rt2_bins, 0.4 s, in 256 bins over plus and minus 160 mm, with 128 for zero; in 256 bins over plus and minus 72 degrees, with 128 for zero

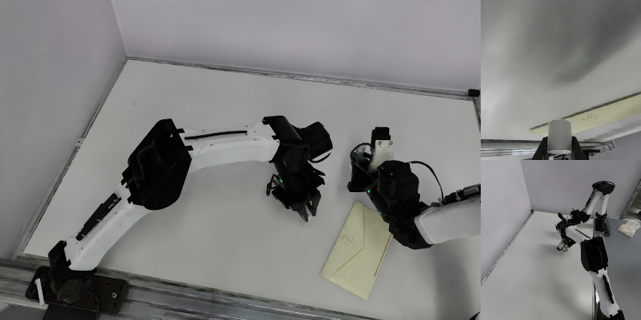R 380 -171 121, 91 29 -30, -26 96 14, 18. L 244 -68 60, -23 -40 -89, 66 -73 16, 19. Camera -215 9 863, 59 10 -80, 16 -99 0

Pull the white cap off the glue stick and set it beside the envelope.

0 128 128 128 174 146 119 255 129 124 113 130 128 129 255
